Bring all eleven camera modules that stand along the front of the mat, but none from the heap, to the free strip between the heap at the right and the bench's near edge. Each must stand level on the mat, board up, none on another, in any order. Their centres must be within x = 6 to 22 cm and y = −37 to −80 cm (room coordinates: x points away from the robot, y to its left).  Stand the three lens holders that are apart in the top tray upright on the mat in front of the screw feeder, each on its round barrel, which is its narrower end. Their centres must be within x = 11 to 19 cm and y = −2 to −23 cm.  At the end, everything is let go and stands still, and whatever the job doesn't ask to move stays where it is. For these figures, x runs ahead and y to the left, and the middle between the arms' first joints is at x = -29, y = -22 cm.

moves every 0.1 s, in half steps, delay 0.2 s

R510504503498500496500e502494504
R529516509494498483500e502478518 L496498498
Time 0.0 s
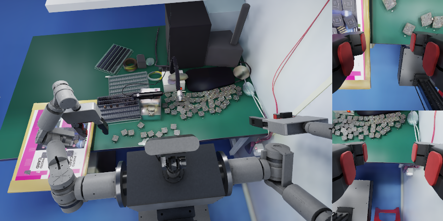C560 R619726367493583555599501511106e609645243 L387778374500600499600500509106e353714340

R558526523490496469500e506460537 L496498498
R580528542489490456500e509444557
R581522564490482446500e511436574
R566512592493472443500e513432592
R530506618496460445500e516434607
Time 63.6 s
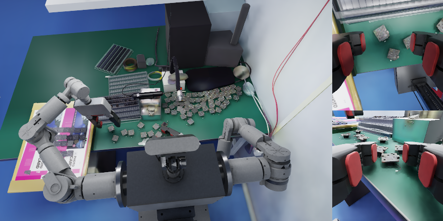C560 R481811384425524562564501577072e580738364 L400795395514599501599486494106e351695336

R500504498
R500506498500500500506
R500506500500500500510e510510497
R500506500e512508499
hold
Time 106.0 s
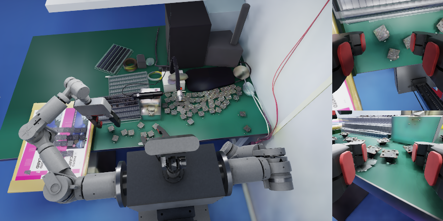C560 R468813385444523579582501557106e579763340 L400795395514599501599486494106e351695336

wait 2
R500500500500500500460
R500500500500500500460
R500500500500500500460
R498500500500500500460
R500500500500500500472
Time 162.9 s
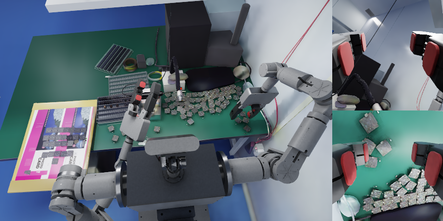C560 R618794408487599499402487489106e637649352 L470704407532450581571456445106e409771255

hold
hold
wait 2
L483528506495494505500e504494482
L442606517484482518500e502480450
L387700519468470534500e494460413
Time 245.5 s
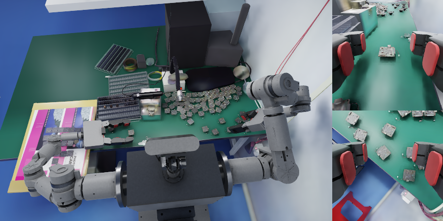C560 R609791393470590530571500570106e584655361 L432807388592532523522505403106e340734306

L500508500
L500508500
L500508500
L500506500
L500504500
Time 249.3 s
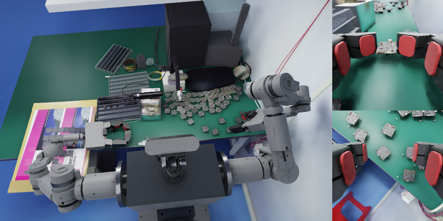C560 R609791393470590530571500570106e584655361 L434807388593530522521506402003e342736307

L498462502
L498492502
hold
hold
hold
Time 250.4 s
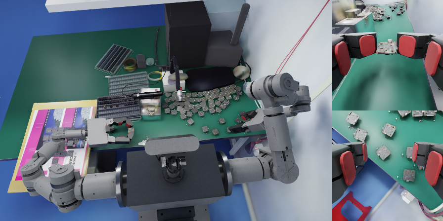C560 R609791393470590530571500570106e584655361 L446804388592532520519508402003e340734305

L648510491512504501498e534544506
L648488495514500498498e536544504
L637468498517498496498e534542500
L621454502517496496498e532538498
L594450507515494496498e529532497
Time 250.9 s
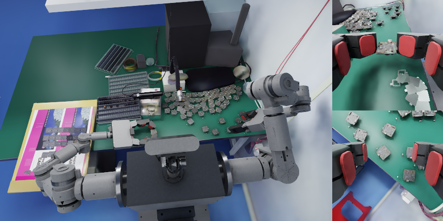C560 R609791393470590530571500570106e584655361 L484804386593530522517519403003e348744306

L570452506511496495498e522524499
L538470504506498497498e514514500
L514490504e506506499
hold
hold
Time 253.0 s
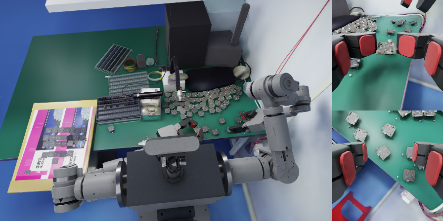C560 R609791393470590530571500570106e584655361 L551802389583529548548506413003e395770306

hold
hold
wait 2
L502512500
L502524500
L502526498
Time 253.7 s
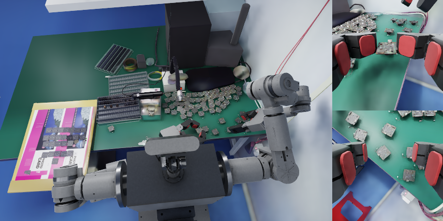C560 R609791393470590530571500570106e584655361 L552803389582531549550506413003e399770304

L502526500
L504526500
L504526498
L504516498
L502508498
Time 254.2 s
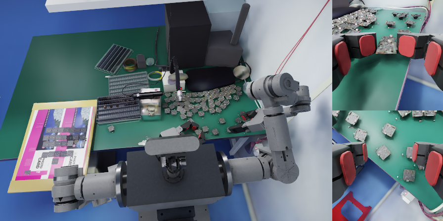C560 R609791393470590530571500570106e584655361 L552811390581531549550506414003e402772300

L500506498
L502504498
L500500500500500500540
L498496500500502500540
L496496500500500500540
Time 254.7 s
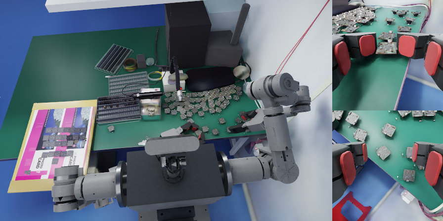C560 R609791393470590530571500570106e584655361 L552813390581531549550506413027e403772298

L496490498500500500525
L496484498500500500515
L496482498
L498468498
L498454500500500500506
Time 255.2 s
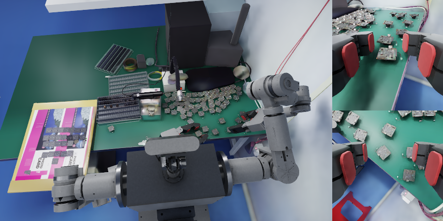C560 R609791393470590530571500570106e584655361 L552809389582531549549506413063e401771301

L496448502500500500540
L498442502500500500534
L498468502500500500511
L500490502
hold
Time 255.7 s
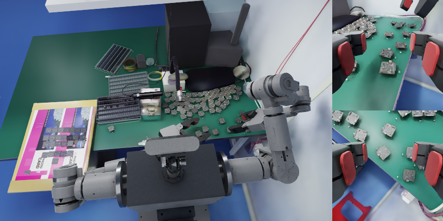C560 R609791393470590530571500570106e584655361 L552795389582530549549507413106e397769308

hold
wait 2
L496502500500498500500e500502496
L484512496498492502500e500506484
L468520494494484503500e500512466
L448524494492478503500e498516449
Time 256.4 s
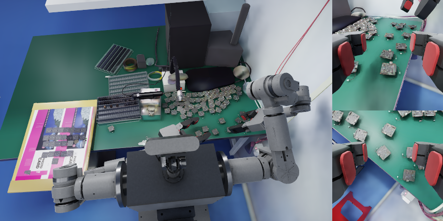C560 R609791393470590530571500570106e584655361 L550798389581531550551506414106e396770306

L428518496492470503500e496518435
L407506501492462499500e497518423
L386492507493456495500e496514415
L366476508493450493500e496510413
L346462506493446489500e498504411
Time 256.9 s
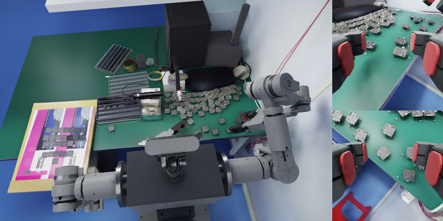C560 R609791393470590530571500570106e584655361 L525799389559536572578498437106e396773287

L335456503494444485500e494500411
L331450500498446484500e495494419
L336454491498450484500e493492427
L355460487498458486500e495490439
L387470487499468488500e495490455
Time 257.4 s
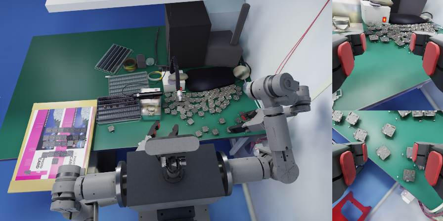C560 R609791393470590530571500570106e584655361 L482787388524533591597483481106e395773268

L433484488499480492500e499494474
L474492495500492498500e501498490
L496498500
hold
hold
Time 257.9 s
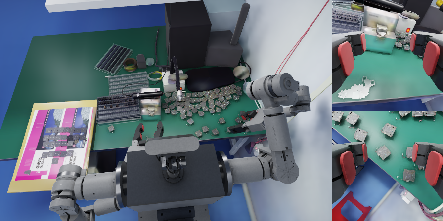C560 R609791393470590530571500570106e584655361 L470784387514532594598479493106e394772262

hold
L465526508498492504500e491500505
L368578529496472518500e474502519
L253608546498450532500e454500533
L183590541506438539500e445498540
L193540524512440536500e449496536
L291502510511460523500e469496527
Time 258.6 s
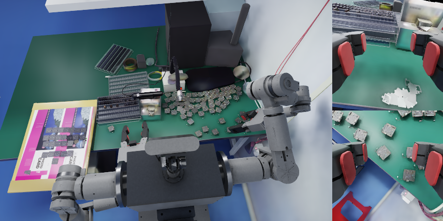C560 R609791393470590530571500570106e584655361 L425803394477532592597498525106e389772266

L417494502505484509500e487498511
L488498501
hold
hold
hold
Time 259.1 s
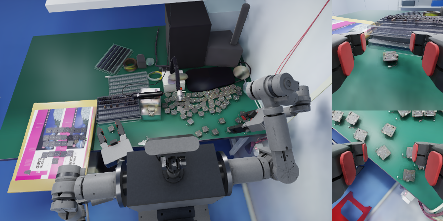C560 R609791393470590530571500570106e584655361 L397803395458524587590507542106e382771270

L502508502500504500500
L504514504500508500500
L503516506500508500500
L501514506500508500500
L504510504500506500500
L502510500
L500510500
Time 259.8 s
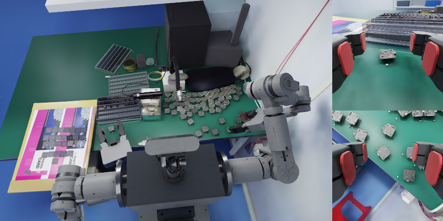C560 R609791393470590530571500570106e584655361 L398806396463523590593506536106e378770270

L500510500
L502510500
L502508500
L502506500
L500506500
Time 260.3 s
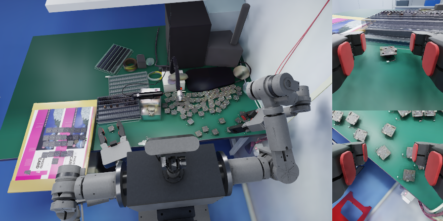C560 R609791393470590530571500570106e584655361 L398808396464523590593506536106e377770270

L500506500
L500506500
L500506500
L502506500
L502506500
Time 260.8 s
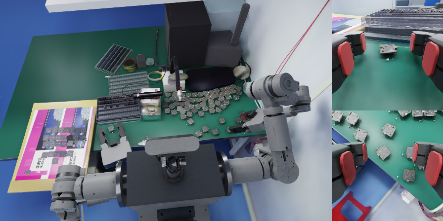C560 R609791393470590530571500570106e584655361 L398810396464524590593506536106e377770270

L500504500
L500504500
L500506500
L502506500
L502504500
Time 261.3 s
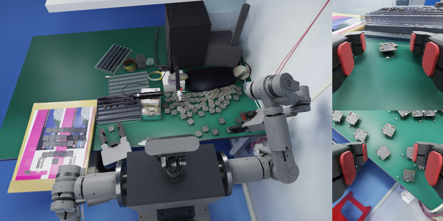C560 R609791393470590530571500570106e584655361 L398811396464524590593506536106e377770270

L500504500
L500506500
hold
hold
hold
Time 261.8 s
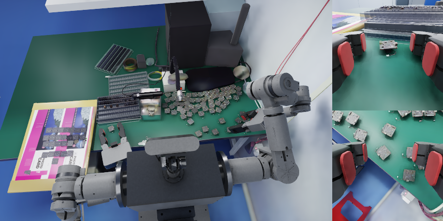C560 R609791393470590530571500570106e584655361 L398812396464524590593506536106e378770270

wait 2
L500500500500500500464
L500502500500500500464
hold
L500500502500500500508
L500500502500500500460
L500502500500500500460
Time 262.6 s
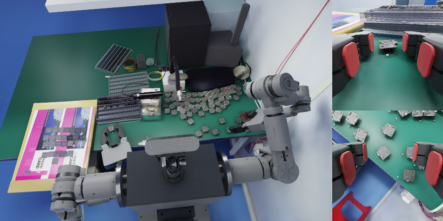C560 R609791393470590530571500570106e584655361 L398812396464524590593506536074e378770270

L500502500500500500467
L500502500500500500482
L498502500500500500491
L498502500500500500493
L500500500500500500493
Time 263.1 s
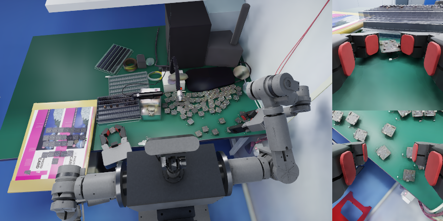C560 R609791393470590530571500570106e584655361 L399813396464524590593506536018e378770270

L500500500500500500493
L500474500
L500448500
L500434500
L500432500
L498462500
L498490500
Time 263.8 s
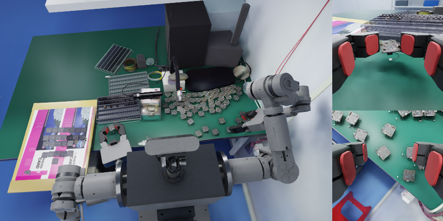C560 R609791393470590530571500570106e584655361 L399800397464524590593506535017e376769270

hold
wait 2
L527494507502510498493e492496501
L600484520509532495493e473490507
L683484515513556489493e456482513
L734496481510570487493e446476514
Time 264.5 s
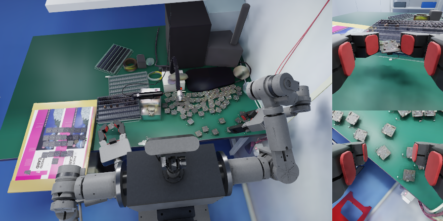C560 R609791393470590530571500570106e584655361 L407798398474522594596504526017e373768270

L737516437501572488493e446472514
L698532412495564489493e450474512
L619530427495540495493e469482506
L546514467498516500493e490494501
L509502495
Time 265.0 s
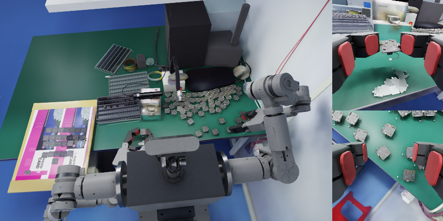C560 R609791393470590530571500570106e584655361 L460803384530521593595493471016e362763273

hold
hold
hold
L512498503500502498494e502502504
L545494511502510496494e506506521
L586488520504520496494e509508543
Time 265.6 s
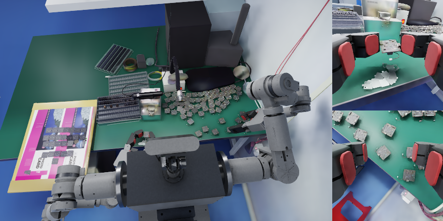C560 R609791393470590530571500570106e584655361 L463802385533520592594492468016e361762277

L622482526505530495494e514508566
L648482523505538495494e516506582
L663482519506544499494e521500597
L664484509506546503494e524492606
L655488500505548507494e527482610
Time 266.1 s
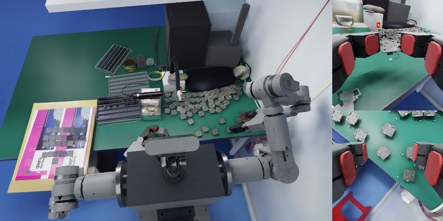C560 R609791393470590530571500570106e584655361 L499797390562515577579492439016e366762295

L639496496505548513494e527470612
L618508490504544517494e528462608
L592514489502538518494e527456598
L565516494502532518494e524454583
L545520493502526518494e520456567
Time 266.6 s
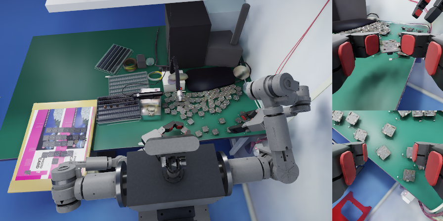C560 R609791393470590530571500570106e584655361 L530799388584522550551501414016e371756318

L527518495502518516494e516464548
L512510499501510508494e509478527
L504504500e503492510
hold
hold
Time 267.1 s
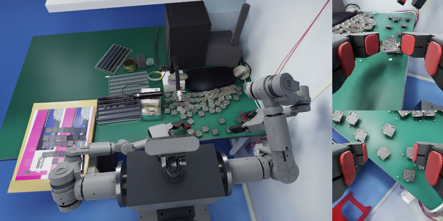C560 R609791393470590530571500570106e584655361 L536802387587530538539506408016e375749331

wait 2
L502512502
L504522502
L504526500
L504526500
L504526502
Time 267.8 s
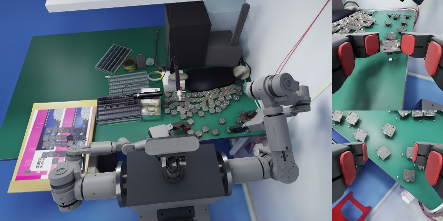C560 R609791393470590530571500570106e584655361 L537807387587531538538505408016e377748332

L506526503
L504516502
L502506500
L500506500
L500506500
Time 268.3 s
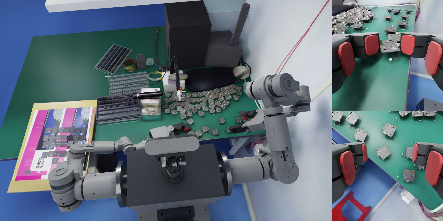C560 R609791393470590530571500570106e584655361 L538812388587531538538506408016e380747334

L498502500500500500540e503488510
L498496500500500500540e501488512
L498492502500500500540
L496490500500500500521
L494486499500500500509
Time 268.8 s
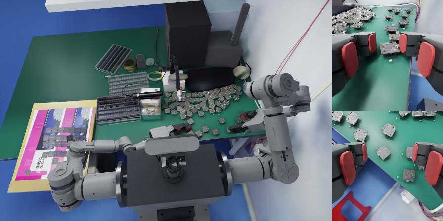C560 R609791393470590530571500570106e584655361 L538812387587530538538506408062e380746335

L494484499
L496468500
L498454500
L498448500498500500538
L498446500498500500540
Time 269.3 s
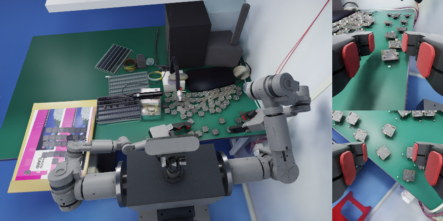C560 R609791393470590530571500570106e584655361 L537802387588530538538507408079e377744335

L498468502498498500510
L499490506
hold
hold
hold
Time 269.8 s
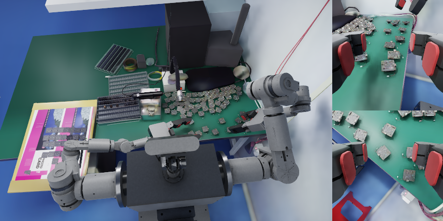C560 R609791393470590530571500570106e584655361 L537797387588530538538506408106e374742336

hold
L496502502e498496502
L483512508500500504500e490496499
L468522514497498508500e481496494
L454528519495498511500e471494489
L439532521493498511500e461490485
L432528516491500509500e456488481
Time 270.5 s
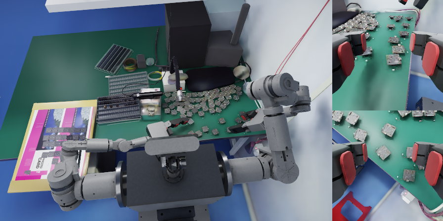C560 R609791393470590530571500570106e584655361 L531801390585536538538507408106e370741334

L426522511491502509500e450486476
L425508507491504507500e447484474
L427490504492504501500e445482469
L432466500493506495500e446480465
L435442502493506491500e446474465
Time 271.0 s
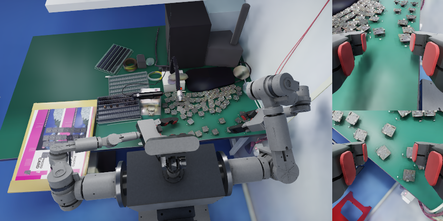C560 R609791393470590530571500570106e584655361 L511804393583543534536504407106e358737328

L441420503500506486500e446474461
L443398509506504483500e449474458
L446378512509502477500e453474456
L446368516513502475500e457474457
L441360523515500476500e463474457
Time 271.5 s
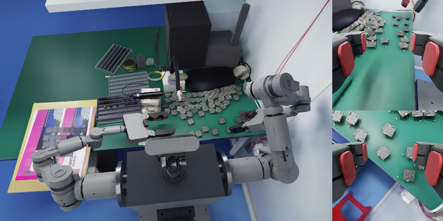C560 R609791393470590530571500570106e584655361 L495778394591529530531501405106e344730317

L441360523519498476500e466476460
L445366522521496478500e472478463
L447380522518494480500e478480467
L452402516516494484500e481484472
L464426512512496487500e488488480
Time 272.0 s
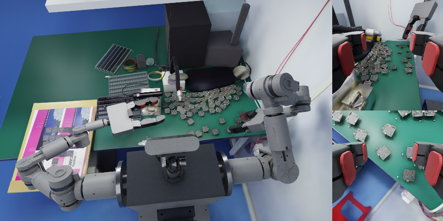C560 R609791393470590530571500570106e584655361 L481746399594506534534511406106e337725308

L479458506507498493500e493494489
L492484503e496498496
hold
hold
hold
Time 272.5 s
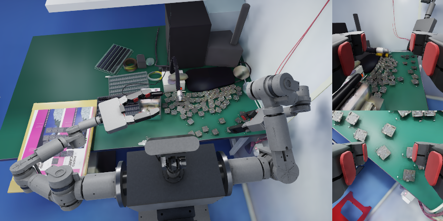C560 R609791393470590530571500570106e584655361 L476736401593499536536514408106e334723304

hold
L500498498e498498500
L500494496498500496500e500500498
L498488496499500492500e500504498
L496480496501498488500e500506496
L492476497500498484500e502508496
L485472504500496482500e503512494
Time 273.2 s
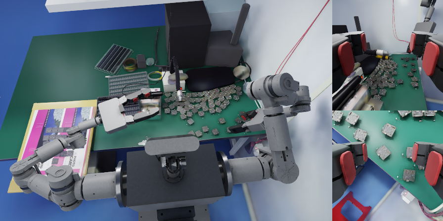C560 R609791393470590530571500570106e584655361 L476733400593494537537513408106e334724304

L479470510500492480500e503512492
L467474520501486476500e503512492
L452478535501480476500e503514492
L438488545499476478500e503516488
L423502555496470479500e503516488
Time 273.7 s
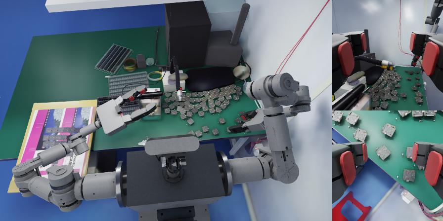C560 R609791393470590530571500570106e584655361 L468726404586476546548506413106e335727302

L408520564496464483500e503516488
L395540568493460487500e505518489
L385560567491458491500e505518489
L378582562488456497500e505518489
L373600554486454502500e506516487
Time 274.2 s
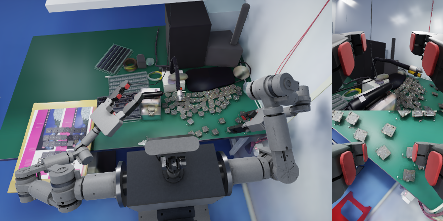C560 R609791393470590530571500570106e584655361 L443733421562467572575495434106e336731299

L368616541483454506500e505516489
L372626525480456512500e505514489
L378630512478460514500e504512486
L388626497478464516500e503512488
L399620486478468518500e503510490
